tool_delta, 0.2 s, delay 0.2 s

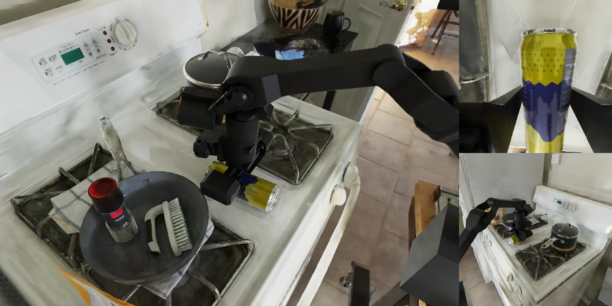R 24 475 379, -1 100 1, 49 0 87, 53. Camera 508, 1 71 70, 100 -2 0

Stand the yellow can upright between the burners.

R498501479501506499459
